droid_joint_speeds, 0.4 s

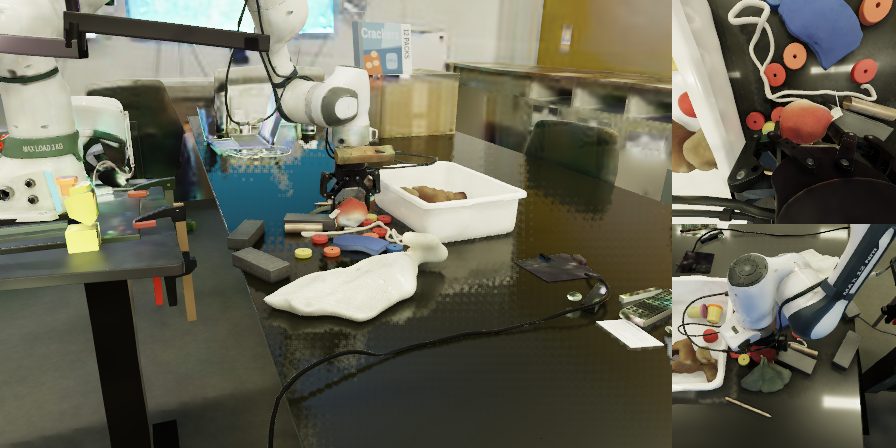R joints -14 56 23 -99 -35 147 -58, 634 94 36, 0 0 -100, -100 5 0, 84. Camera 195 -1127 463, 30 90 -33, 95 -31 0

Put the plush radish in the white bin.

[0.00, 0.00, 0.00, 0.00, 0.00, 0.00, 0.00, 0.03]
